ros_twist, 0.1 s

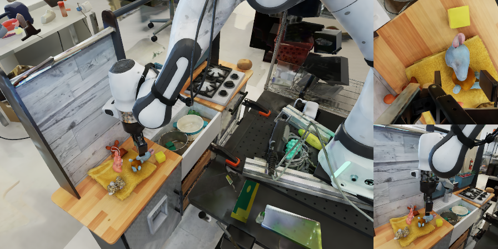R 589 242 208, 0 -1 -100, -87 48 -1, 53. Camera 103 625 926, 41 -57 -71, -81 -59 0

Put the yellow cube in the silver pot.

twist: {linear: {x: -0.048, y: -0.074, z: -0.049}, angular: {x: 0.01, y: 0.00, z: 0.18}}
gripper: {position: 0.048}
